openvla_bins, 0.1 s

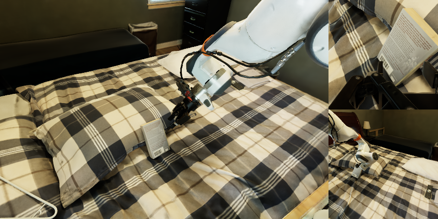R 29 63 742, -69 69 23, -12 -43 90, 62. Camera 729, 0 -74 -67

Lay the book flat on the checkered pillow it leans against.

131 136 132 117 129 145 187
